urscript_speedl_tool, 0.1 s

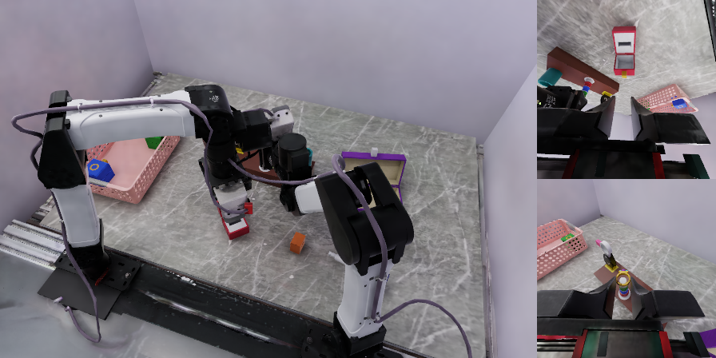R -12 655 641, -36 13 92, 93 0 37, 28. L -107 628 503, -1 100 9, -92 3 -38, 32. Camera 799, 0 78 62, 100 1 0

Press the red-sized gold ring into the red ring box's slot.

speedl(in_tool([-0.011, 0.000, 0.001, 0.00, -0.03, 0.03]), a=5) # right
rq_move(255) # right
speedl(in_tool([0.000, 0.000, 0.000, 0.00, 0.00, 0.00]), a=5) # left
rq_move(160) # left
